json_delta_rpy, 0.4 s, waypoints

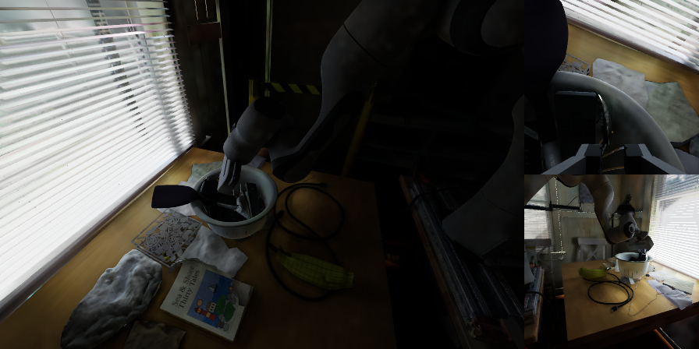R 729 17 192, 53 -10 -84, 20 -95 24, 15. Camera 484 485 607, 19 -75 -63, -97 -26 1

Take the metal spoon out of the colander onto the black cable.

{"arm": {"position": {"x": 20.8, "y": -3.3, "z": -38.6}, "rotation": {"roll": 0.6, "pitch": -4.1, "yaw": 1.3}}}
